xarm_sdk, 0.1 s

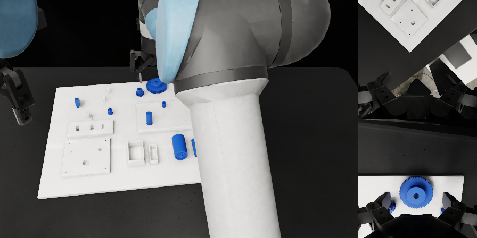R 720 13 38, 0 0 -100, 7 -100 0, 85. L 330 251 295, -1 2 -100, -68 -73 -1, 85. Camera -119 4 697, 71 -5 -70, -6 -100 1
right.set_servo_cartesian([720.4, 13.4, 38.4, 180.0, 0.0, 3.9])
right.set_gripper_position(849)
left.set_servo_cartesian([330.3, 251.4, 295.0, -179.5, 0.9, -43.2])
left.set_gripper_position(849)

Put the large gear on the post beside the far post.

right.set_servo_cartesian([719.9, 14.0, 35.1, 179.9, 0.2, 4.0])
left.set_servo_cartesian([330.2, 251.5, 294.9, -179.5, 1.0, -43.2])
